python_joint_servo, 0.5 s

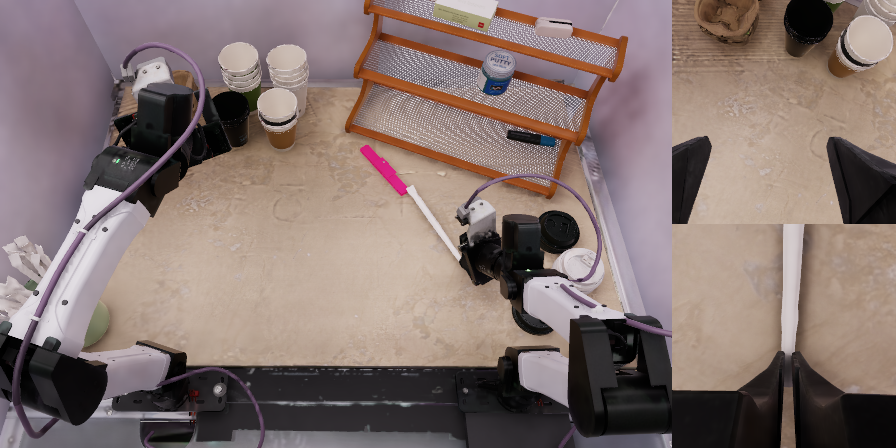R joints 2 67 16 5 -19 -20, 257 -249 28, 63 35 -69, 50 -86 2, 4. L joints -17 71 75 -41 -25 -27, 345 258 295, 82 19 -54, 31 -94 14, 86. Camera -181 7 971, 48 0 -88, 1 -100 0
right.servo_j([0.042, 1.172, 0.280, 0.083, -0.338, -0.357])
right.gripper.move(0.004)
left.servo_j([-0.305, 1.234, 1.317, -0.722, -0.439, -0.474])
left.gripper.move(0.086)

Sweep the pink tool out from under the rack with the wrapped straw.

right.servo_j([0.064, 1.142, 0.231, 0.096, -0.276, -0.273])
right.gripper.move(0.002)
